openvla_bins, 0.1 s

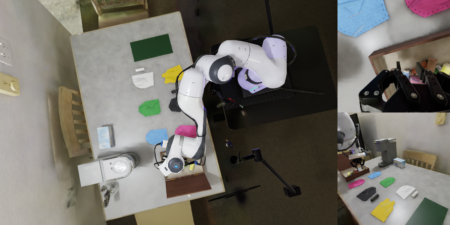R 33 271 1334, 0 11 99, 99 13 -2, 40. Camera 1414, 0 -10 -99

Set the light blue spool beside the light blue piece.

128 129 132 128 128 128 117
